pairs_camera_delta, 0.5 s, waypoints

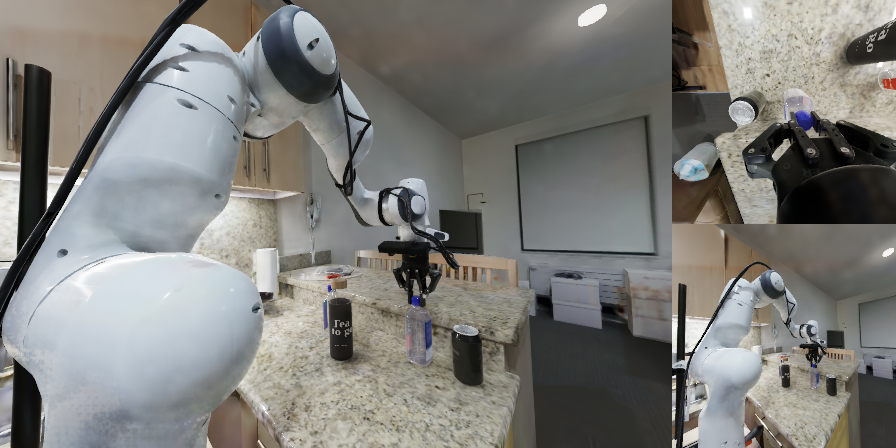R 232 221 643, 3 100 -3, -71 4 71, 31. Camera 387, -4 -100 2

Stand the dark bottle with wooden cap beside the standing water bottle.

position x=+2 y=+3 z=+0 rotation rx=-0.2 ry=-0.4 rz=-0.4 grip=+57
